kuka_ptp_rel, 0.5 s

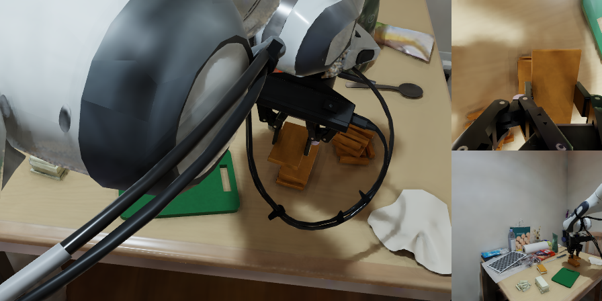R joints -21 42 -6 -89 6 131 -13, 630 -310 85, 0 1 -100, 29 96 0, 48. Camera 22 -199 743, 66 -1 -75, 7 -99 8

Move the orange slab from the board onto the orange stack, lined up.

PTP_REL {A1 -0.26, A2 3.26, A3 0.13, A4 1.64, A5 0.27, A6 1.57, A7 -0.17}
GRIP(34.9)
